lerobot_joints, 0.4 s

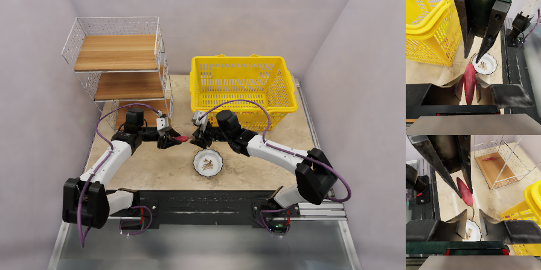R joints 45 85 54 5 -27 -12, 254 51 176, 24 89 -39, 96 -27 0, 34. L joints -10 68 42 -14 64 37, 249 113 177, 17 -94 -29, -98 -19 2, 28. Camera -162 17 957, 48 -1 -88, 0 -100 1
{"right_j1.pos": 45.4, "right_j2.pos": 84.5, "right_j3.pos": 54.1, "right_j4.pos": 5.2, "right_j5.pos": -26.7, "right_j6.pos": -12.4, "right_grip.pos": 40, "left_j1.pos": -10.1, "left_j2.pos": 67.7, "left_j3.pos": 41.9, "left_j4.pos": -14.4, "left_j5.pos": 63.6, "left_j6.pos": 36.7, "left_grip.pos": 33}

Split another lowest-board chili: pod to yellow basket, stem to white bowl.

{"right_j1.pos": 45.4, "right_j2.pos": 84.5, "right_j3.pos": 54.1, "right_j4.pos": 5.2, "right_j5.pos": -26.7, "right_j6.pos": -12.4, "right_grip.pos": 6, "left_j1.pos": -10.1, "left_j2.pos": 67.7, "left_j3.pos": 41.9, "left_j4.pos": -14.4, "left_j5.pos": 63.6, "left_j6.pos": 36.7, "left_grip.pos": 31}
